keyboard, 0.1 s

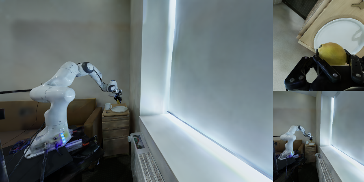R -263 341 1280, 17 94 29, -82 -3 57, 64. Camera 835, 0 13 99, 100 0 0

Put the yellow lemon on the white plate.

> a5 f17 w12 q1 x41
